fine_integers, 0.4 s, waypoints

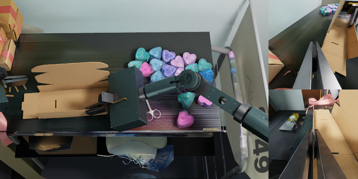R 427 115 34, -8 86 -50, 100 7 -3, 2. L 506 307 61, 39 -72 -58, -87 -49 1, 0. Camera 62 3 947, 42 0 -91, -1 -100 0
42733,11503,3408,-15251,-16020,-8486,159,50616,30719,6149,20991,-12289,10819,0

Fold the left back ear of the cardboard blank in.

42695,11446,3152,-15281,-16061,-8447,0,51216,26587,3273,21009,-12337,10707,0
